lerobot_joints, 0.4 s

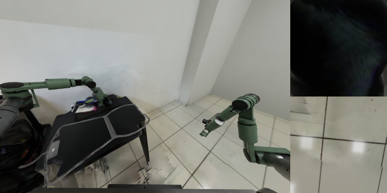R joints 127 -60 -73 -118 45 140 -17, 507 -449 -4, 29 1 -96, 64 -75 19, 75. L joints -5 43 10 -71 -91 58 -122, 833 433 32, 40 -6 -91, 90 -14 41, 73. Torso joints 321. Base. Camera 97 -2 536, 87 0 -50, 1 -100 0
{"right_j1.pos": 126.6, "right_j2.pos": -60.0, "right_j3.pos": -72.7, "right_j4.pos": -117.9, "right_j5.pos": 44.5, "right_j6.pos": 139.6, "right_j7.pos": -16.9, "right_grip.pos": 100, "left_j1.pos": -4.8, "left_j2.pos": 43.1, "left_j3.pos": 9.8, "left_j4.pos": -70.9, "left_j5.pos": -91.0, "left_j6.pos": 57.7, "left_j7.pos": -122.5, "left_grip.pos": 97, "t1.pos": 321.0, "forward.pos": 0.0, "left.pos": 0.0, "turn_left.pos": 0.0}

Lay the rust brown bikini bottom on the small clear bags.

{"right_j1.pos": 126.6, "right_j2.pos": -60.0, "right_j3.pos": -72.7, "right_j4.pos": -117.9, "right_j5.pos": 44.5, "right_j6.pos": 139.6, "right_j7.pos": -16.9, "right_grip.pos": 100, "left_j1.pos": -6.4, "left_j2.pos": 41.7, "left_j3.pos": 9.4, "left_j4.pos": -73.0, "left_j5.pos": -91.0, "left_j6.pos": 59.7, "left_j7.pos": -123.1, "left_grip.pos": 100, "t1.pos": 321.0, "forward.pos": 0.0, "left.pos": 0.0, "turn_left.pos": 0.0}
